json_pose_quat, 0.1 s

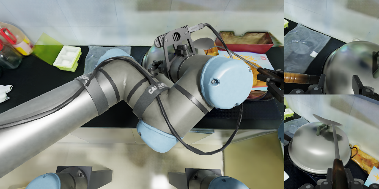R 345 -394 352, 72 46 -52, 62 -76 19, 22. L 413 -82 331, 72 20 -67, 37 -92 13, 45. Camera 86 -20 727, 45 1 -90, 2 -100 0
{"right": {"position": [0.345, -0.394, 0.352], "rotation": [0.083, -0.806, -0.334, -0.482], "gripper": 0.022}, "left": {"position": [0.413, -0.082, 0.331], "rotation": [0.019, -0.892, -0.198, -0.405], "gripper": 0.045}}

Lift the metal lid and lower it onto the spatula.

{"right": {"position": [0.341, -0.465, 0.343], "rotation": [0.078, -0.809, -0.319, -0.488], "gripper": 0.000}, "left": {"position": [0.437, -0.120, 0.323], "rotation": [0.022, -0.881, -0.131, -0.455], "gripper": 0.051}}
